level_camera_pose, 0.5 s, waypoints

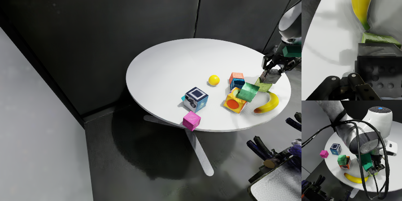R 564 434 555, 0 100 0, -97 0 25, 50. Camera 524, -6 71 70, 100 8 0
R641609389500600500403500525050

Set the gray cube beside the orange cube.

R632595400500600500403500525010
